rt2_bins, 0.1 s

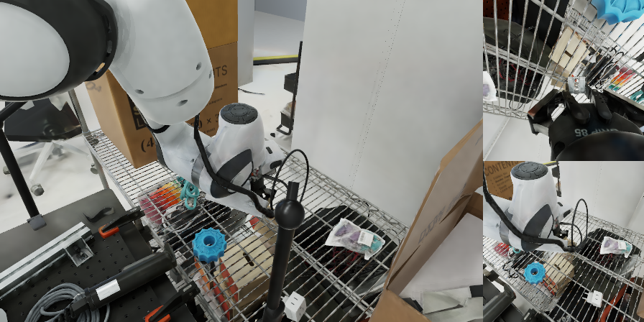R 617 24 31, 21 15 -96, -53 85 2, 40. Camera 253 -435 626, 47 64 -61, 81 -59 0

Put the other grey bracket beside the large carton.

0 119 144 136 128 127 144 253
